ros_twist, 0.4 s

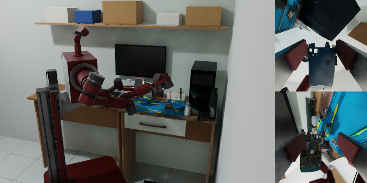R 582 50 179, 11 78 -62, -22 -59 -78, 63. L 584 108 166, 69 -71 14, 32 47 83, 55. Camera -252 -1654 848, 35 87 -34, 93 -38 0

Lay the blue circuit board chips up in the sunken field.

right_twist: {linear: {x: -0.051, y: 0.039, z: 0.042}, angular: {x: 0.30, y: 0.20, z: -0.05}}
right_gripper: {position: 0.062}
left_twist: {linear: {x: 0.000, y: 0.000, z: 0.000}, angular: {x: 0.00, y: 0.00, z: 0.00}}
left_gripper: {position: 0.043}
